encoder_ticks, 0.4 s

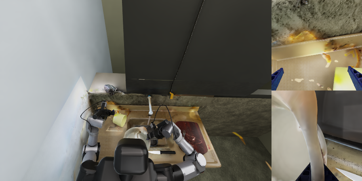R joints -30 -66 9 -125 -95 88 -47, 291 -167 121, 8 48 -87, 15 -87 -47, 15. L joints -42 22 10 -120 20 99 83, 537 221 225, 81 -11 -57, -14 -99 -2, 103. Camera -48 -28 1138, 68 -2 -73, 1 -100 3
1706,1293,2149,622,966,3050,1512,15,1565,2297,2165,678,2272,3180,2991,103

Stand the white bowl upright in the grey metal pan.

1644,1311,2177,948,980,3082,1343,0,1565,2297,2165,678,2272,3180,2991,103
